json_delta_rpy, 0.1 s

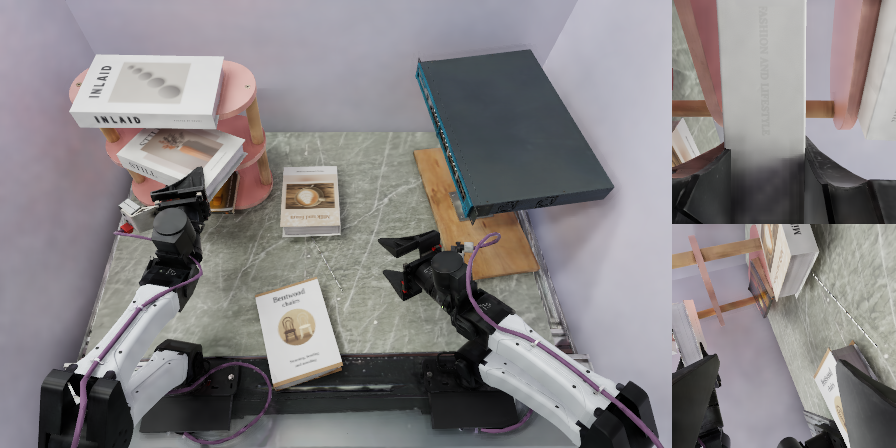R 224 -129 164, 81 40 -43, -39 -18 -90, 88. L 354 280 278, 97 25 -5, 7 -6 100, 39. Camera -179 8 966, 52 -2 -85, -2 -100 2

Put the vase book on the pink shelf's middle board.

{"right": {"grip": 1.00}, "left": {"position": {"x": 13.0, "y": 5.4, "z": -2.5}, "rotation": {"roll": -0.3, "pitch": 0.2, "yaw": 3.8}, "grip": 0.32}}
